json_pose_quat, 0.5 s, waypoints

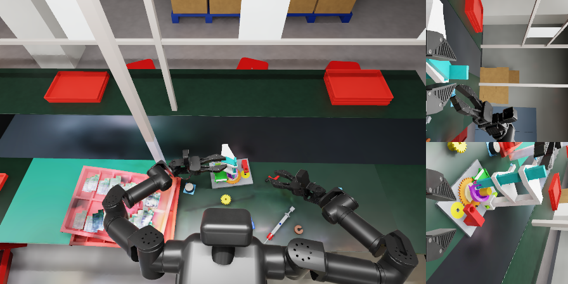R 420 -263 183, 55 65 -53, 76 -64 0, 43. L 457 -5 261, 15 -99 -1, -99 -15 0, 34. Camera -89 12 1319, 53 3 -85, 3 -100 -2
{"right": {"position": [0.420, -0.263, 0.183], "rotation": [0.205, -0.793, -0.369, -0.440], "gripper": 0.043}, "left": {"position": [0.457, -0.005, 0.261], "rotation": [0.459, 0.540, -0.461, 0.534], "gripper": 0.034}}

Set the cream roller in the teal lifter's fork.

{"right": {"position": [0.420, -0.264, 0.183], "rotation": [0.205, -0.793, -0.368, -0.440], "gripper": 0.044}, "left": {"position": [0.429, 0.028, 0.273], "rotation": [0.423, 0.596, -0.471, 0.494], "gripper": 0.035}}
